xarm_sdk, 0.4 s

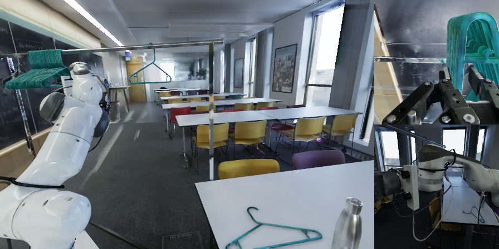R 281 814 641, -54 84 -2, -2 1 100, 31. Camera -33 -526 670, 72 65 -25, 66 -75 -4
arm.set_servo_cartesian([281.3, 813.7, 641.1, 90.9, 0.5, -147.4])
arm.set_gripper_position(304)

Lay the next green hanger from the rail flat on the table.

arm.set_servo_cartesian([284.5, 818.2, 641.2, 90.3, 0.3, -148.0])
arm.set_gripper_position(306)
